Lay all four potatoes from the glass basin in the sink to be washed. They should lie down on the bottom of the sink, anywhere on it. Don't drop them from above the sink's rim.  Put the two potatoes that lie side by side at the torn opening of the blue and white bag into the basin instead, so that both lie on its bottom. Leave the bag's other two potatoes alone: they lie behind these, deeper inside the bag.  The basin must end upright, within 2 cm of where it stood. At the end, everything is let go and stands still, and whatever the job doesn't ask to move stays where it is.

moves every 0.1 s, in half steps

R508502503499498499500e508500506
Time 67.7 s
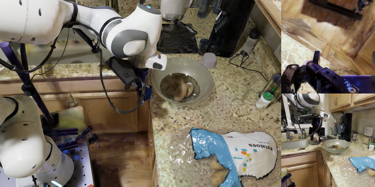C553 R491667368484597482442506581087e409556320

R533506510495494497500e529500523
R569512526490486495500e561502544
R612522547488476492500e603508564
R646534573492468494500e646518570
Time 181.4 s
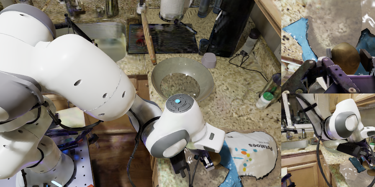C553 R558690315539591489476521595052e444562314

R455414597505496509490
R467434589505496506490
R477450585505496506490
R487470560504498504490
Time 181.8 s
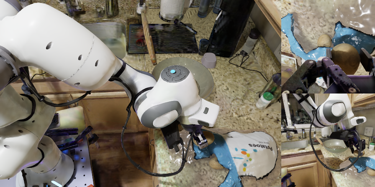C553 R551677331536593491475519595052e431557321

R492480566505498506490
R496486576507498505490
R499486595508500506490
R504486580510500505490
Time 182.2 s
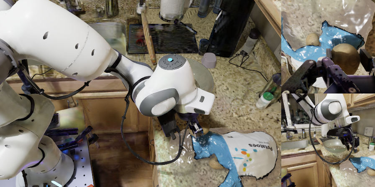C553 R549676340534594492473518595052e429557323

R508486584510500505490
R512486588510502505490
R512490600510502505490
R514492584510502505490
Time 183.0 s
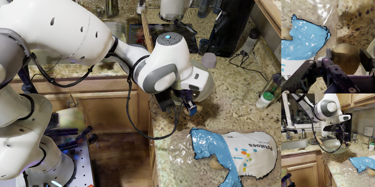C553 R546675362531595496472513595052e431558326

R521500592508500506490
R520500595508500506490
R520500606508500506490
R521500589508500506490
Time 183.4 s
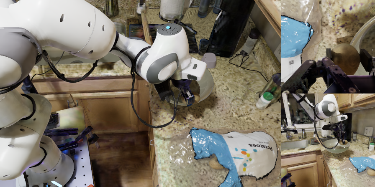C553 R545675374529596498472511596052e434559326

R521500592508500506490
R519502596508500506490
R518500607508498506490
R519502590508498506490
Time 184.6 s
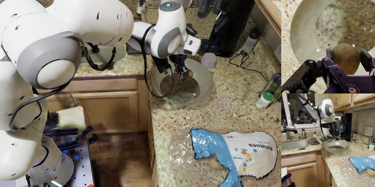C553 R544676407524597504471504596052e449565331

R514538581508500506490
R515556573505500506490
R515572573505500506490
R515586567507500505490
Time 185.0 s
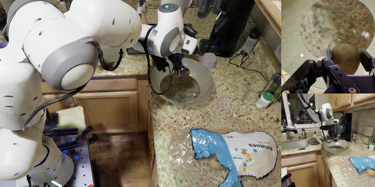C553 R542683415523597504470503595052e455569333

R518590556507502505490
R522586548508502503490
R523574541508502500490
R524550535508500500490e538538522
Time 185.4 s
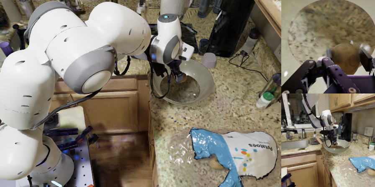C553 R542696418521598503471503596052e462575336

R522538534508500500490
R521530532507500499490
R518528532507500499490
R518528532507500499490
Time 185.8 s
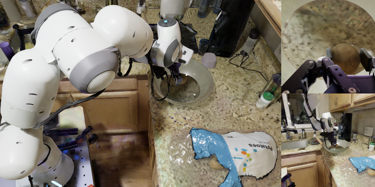C553 R542700419522598504471503596052e464577338

R517528531508502500490
R518528529508502500490
R520528528508500500490
R520528528506500500490
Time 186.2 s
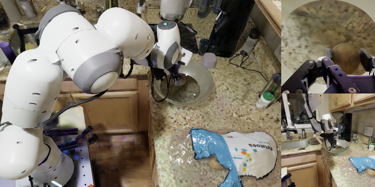C553 R542703420521598504471502596052e465578339

R518522526506500500490
R518516526507500499490
R518512526507502499490
R517508525507502499490
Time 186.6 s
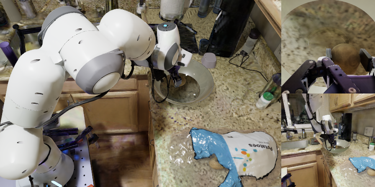C553 R542705420521598504471503596052e466579340

R517508525507500499490
R517506525507500499490
R516508521
R512508513
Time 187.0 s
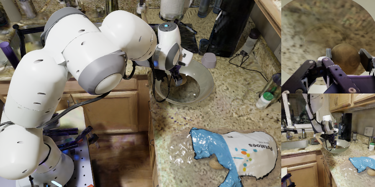C553 R544705423522597506471500596052e467580340

R507506507
R503502503
hold
R499496499
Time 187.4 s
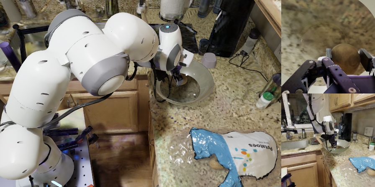C553 R545706424522597507471499596052e468582340

R497496497
R497496497
R497496497
R497496497
R497496497
R497496497
R497496497
R497496497
R497496497
R496496496
R496498496
R496500496
R496502496
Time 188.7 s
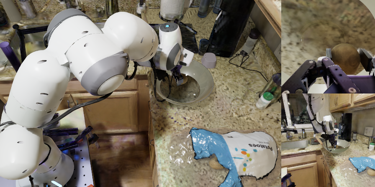C553 R545705424522597507471499596052e468581340

R496502496
R496502496
R497500497
R499476496499500501517
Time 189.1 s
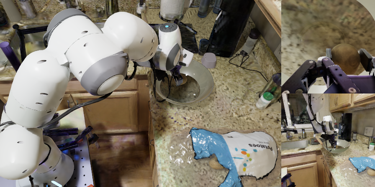C553 R544706423522597507471500596052e468581340

R500454494499500501517
R497414479501500501517
R492384464504502502510
R491374433505502503500
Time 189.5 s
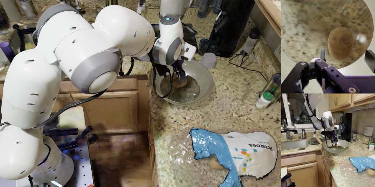C553 R546694422524597508471499596069e463576337

R488376406508502503500
R490414390507502505500
R493450388505502503500
R497478395507500502500
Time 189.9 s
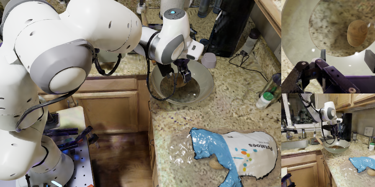C553 R547679406524597509473497596068e452566330

R496494433508500503500
R502502439510498502500
R507502440511498501500
R514502429513500499500
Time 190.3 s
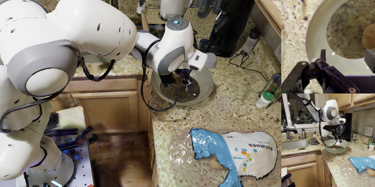C553 R548679394524596511473496596068e447563326

R513500443510500499500
R515498438510500499500
R516496440511500498500
R519496429511500498500
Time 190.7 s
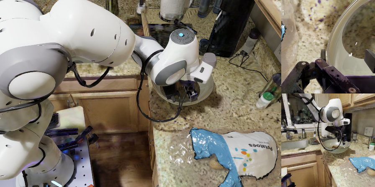C553 R550680382524596513474493596068e445562324

R517496444511500498500
R519496440511500498500
R520496439511500498500
R524496430510500496500
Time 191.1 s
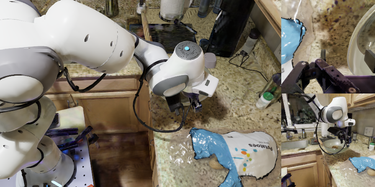C553 R553680370524596516474490596068e443561322

R521496446510500496500
R521498443510500496500
R523498442510498496500
R526498431510500496500
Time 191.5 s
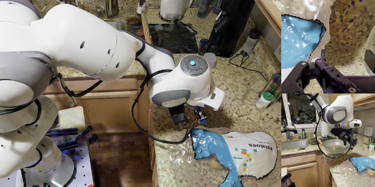C553 R555681359525595518475488596068e443561320

R524496446510500496500
R526496442510500496500
R526496439510500496500
R528498429512500495500
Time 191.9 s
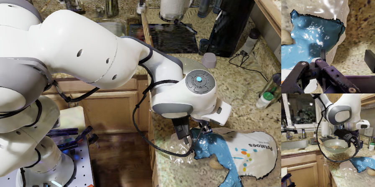C553 R558681348526595520475486596068e442561317

R524498446510500496500
R526500442510500496500
R529500439511500498500
R531502429511498498500
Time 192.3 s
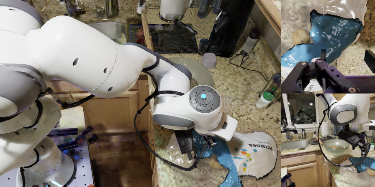C553 R560681336528594521476486596068e442561315

R528502445511498501500
R533506444513498499500e528514451
R540508443516498499500e534518442
R544510439517498498500
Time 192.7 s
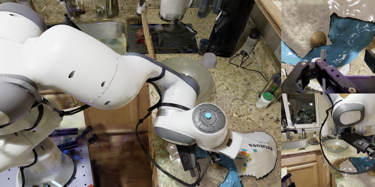C553 R561682324528594521476485596068e443561311

R544508450517498498500
R543516467517498498500
R539522484516498499500
R539526492514498498500
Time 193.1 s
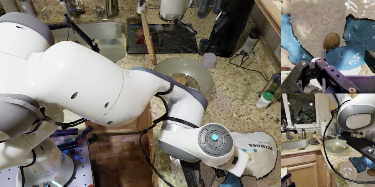C553 R563685316528593524476483596068e446563306

R537526493511498498500
R537522491511498498500
R537518488510500496500
R537516488507500496500
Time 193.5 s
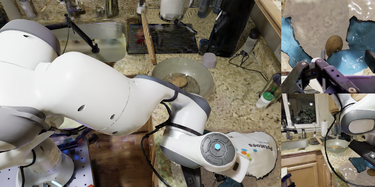C553 R563688315527593526476480595068e448564303

R537516488507500496500
R537516488506498495500
R537516488506498495500
R536514492506498495500
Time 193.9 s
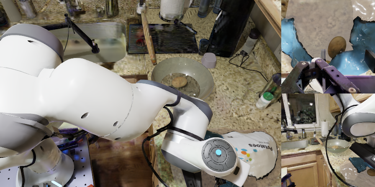C553 R564690313527593526477480595068e450565302

R534510493506498495500
R534506496504498496500
R533504498503498495500
R533502498503500495500
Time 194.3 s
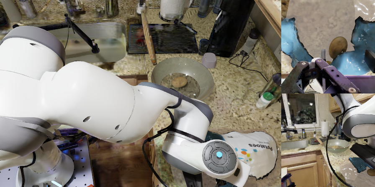C553 R564690313527593527476480595068e451566301

R530502497504500496500
R527504500504500496500
R520504501
R511504501
